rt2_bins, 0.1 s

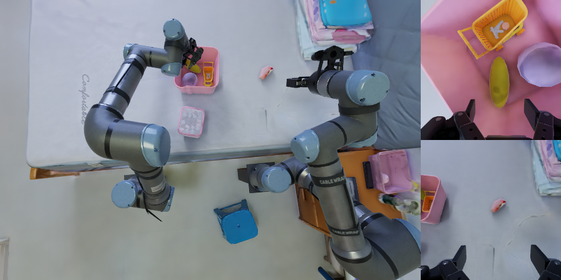R 379 -400 425, 47 -2 -88, 0 -100 2, 88. L 663 16 137, 20 -14 -97, -75 62 -24, 71. Camera 90 -6 1091, 13 -5 -99, -9 -100 4

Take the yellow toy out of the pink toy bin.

0 128 128 128 128 128 128 0 128 128 124 128 128 128 52
